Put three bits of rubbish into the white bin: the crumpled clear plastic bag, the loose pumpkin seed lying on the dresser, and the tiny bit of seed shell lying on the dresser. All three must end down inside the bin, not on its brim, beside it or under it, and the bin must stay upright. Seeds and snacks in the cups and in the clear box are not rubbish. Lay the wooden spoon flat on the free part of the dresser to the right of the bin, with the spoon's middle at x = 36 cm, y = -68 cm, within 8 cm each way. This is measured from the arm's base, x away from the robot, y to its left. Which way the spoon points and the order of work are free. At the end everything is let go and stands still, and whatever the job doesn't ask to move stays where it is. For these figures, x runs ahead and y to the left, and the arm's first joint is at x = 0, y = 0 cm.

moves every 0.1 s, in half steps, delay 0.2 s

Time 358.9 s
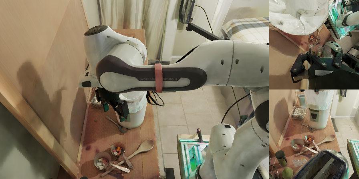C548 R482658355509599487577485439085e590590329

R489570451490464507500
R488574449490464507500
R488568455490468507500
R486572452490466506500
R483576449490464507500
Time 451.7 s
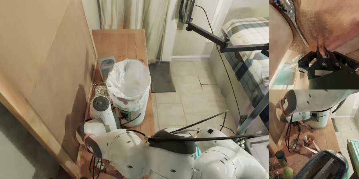C548 R446733403478591536419503442025e525628296

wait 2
R503500497
R507500496
R507504496
R507506496
R507506496
R509504498
R508504500
R508502500
R508502500
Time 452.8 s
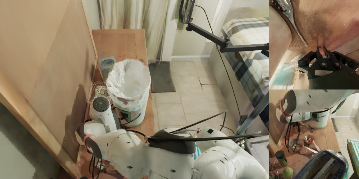C548 R446734403477590536419503442025e525628296

R506502500
R505502497
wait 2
R503500497
R503500497500500500476
R503500497500500500476
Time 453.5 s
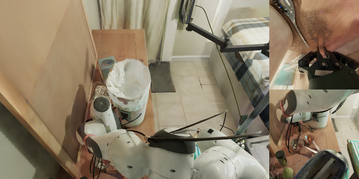C548 R447734403478590536418503442025e525628296

R501500496500500500480
R501500496500500500489
R501500496500500500492
R501500496500500500492
R501500496498500499492
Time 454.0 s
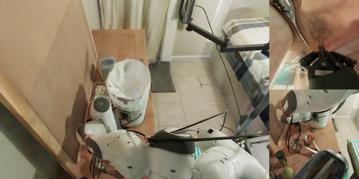C548 R447734403478590537418503442009e526628296

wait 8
R500488500
R500476500
R499462498
R499450498
R501460498
R502472499
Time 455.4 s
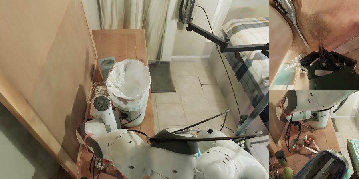C548 R447731402477591535419502442008e527626296

R505486504
R505492505
R504492507
R502492507
R500492506
